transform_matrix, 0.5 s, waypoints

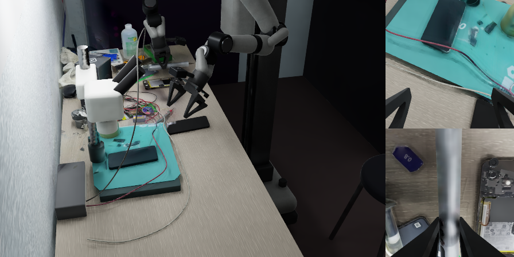R 313 -93 49, -14 -1 -99, 0 100 -1, 21. L 370 418 131, 66 26 -71, 37 -93 0, 89. Base. Camera 643 1610 830, -22 -82 -53, -97 26 0
right matrix: -0.991 -0.002 -0.137 0.313 -0.001 1.000 -0.007 -0.093 0.137 -0.007 -0.990 0.049; gripper: 0.021
left matrix: 0.658 0.371 0.655 0.370 0.264 -0.929 0.260 0.418 0.705 0.002 -0.709 0.131; gripper: 0.089
base: 0.000 0.000 0.000

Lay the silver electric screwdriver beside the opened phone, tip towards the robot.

right matrix: -0.984 -0.126 -0.123 0.310 -0.124 0.992 -0.025 -0.095 0.125 -0.009 -0.992 0.035; gripper: 0.000
left matrix: 0.659 0.371 0.654 0.370 0.264 -0.929 0.261 0.418 0.704 0.001 -0.710 0.131
